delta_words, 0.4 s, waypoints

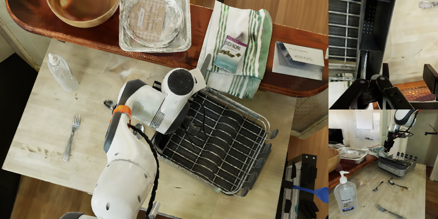R 29 1262 425, -5 97 23, -93 -12 34, 46. Camera 1518, 0 96 28, 100 0 0

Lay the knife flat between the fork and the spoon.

R right 89 down 6 away 60 tipaway 15 cw 2 tipright 4 open 1
